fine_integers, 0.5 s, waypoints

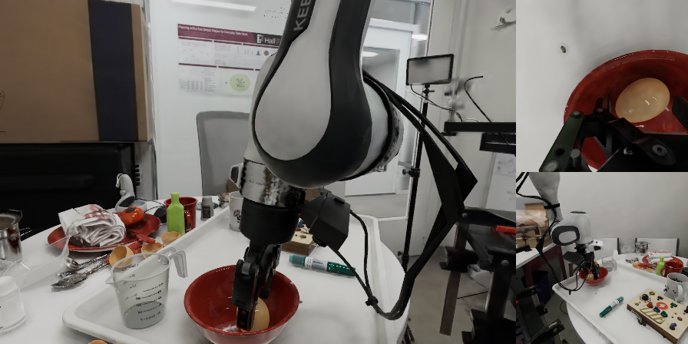R 494 150 41, 12 5 -99, -8 100 4, 70. Camera 344 485 306, 39 -90 -18, -92 -40 2
49398,14967,4105,-1193,30172,666,6977

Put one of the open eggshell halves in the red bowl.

49475,14999,5698,-1227,30169,669,7001
